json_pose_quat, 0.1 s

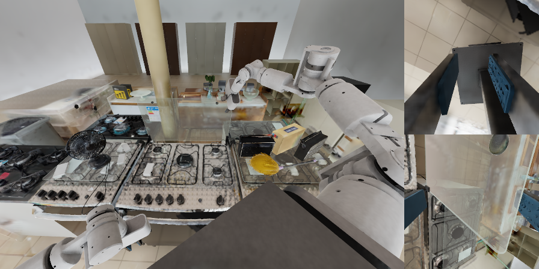R 704 -639 378, 60 -25 -76, 69 -32 65, 94. L 343 106 88, 8 1 -100, -9 -100 -2, 30. Base. Head -33 37. Camera 45 -31 771, 68 -43 -59, -53 -85 0
{"right": {"position": [0.704, -0.639, 0.378], "rotation": [0.286, 0.788, 0.509, 0.195], "gripper": 0.094}, "left": {"position": [0.343, 0.106, 0.088], "rotation": [0.006, -0.998, 0.045, -0.041], "gripper": 0.030}, "base": [0.000, 0.000, 0.000], "head": [-0.575, 0.647]}

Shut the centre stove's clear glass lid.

{"right": {"position": [0.694, -0.633, 0.381], "rotation": [0.272, 0.792, 0.514, 0.184]}, "left": {"rotation": [0.005, -0.998, 0.045, -0.040]}, "head": [-0.573, 0.647]}
